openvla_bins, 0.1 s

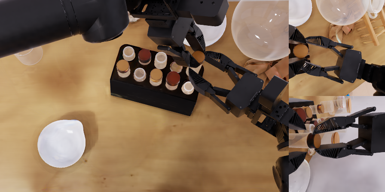R 120 -70 762, -76 -57 32, 64 -75 18, 42. L 108 -86 726, 49 41 77, -39 89 -23, 28. Camera 858, 0 -25 -97

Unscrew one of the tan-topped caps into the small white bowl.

128 128 128 128 128 127 0 127 128 128 129 128 128 0
